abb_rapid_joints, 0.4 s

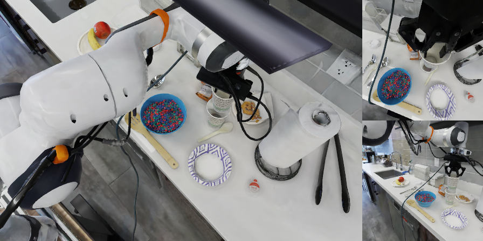R joints -22 38 11 -66 -7 104 -23, 719 -188 218, 0 0 -100, 18 -98 0, 47. Camera 302 -369 876, 34 30 -89, 66 -75 0
MoveAbsJ [-22.2,38.1,11.4,-65.6,-6.8,104.3,-22.7], vmax, fine, tool0;
g_MoveTo 47.1;

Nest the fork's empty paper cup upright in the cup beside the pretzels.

MoveAbsJ [-22.1,38.3,11.4,-65.4,-6.9,104.3,-22.9], vmax, fine, tool0;
g_MoveTo 48.1;
